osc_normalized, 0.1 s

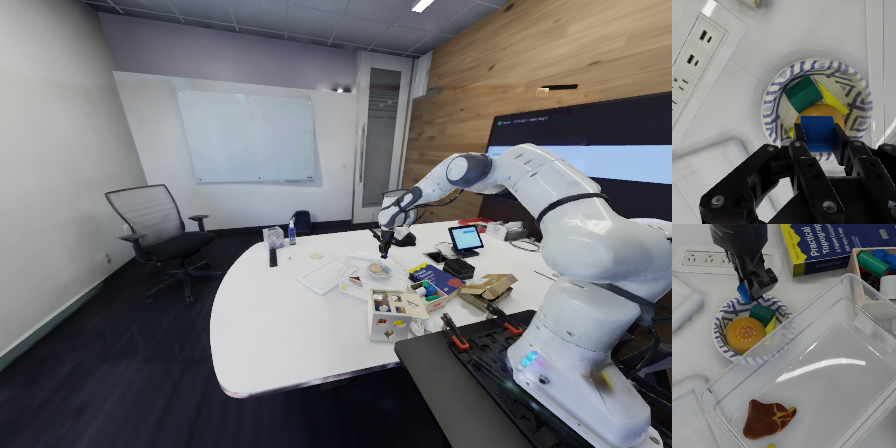R 709 36 129, -2 0 -100, -58 81 1, 29. Camera -166 586 700, 90 -26 -36, -27 -96 2

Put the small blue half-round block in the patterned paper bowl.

[0.000, -0.003, 0.001, 0.000, 0.000, 0.000, 1.00]
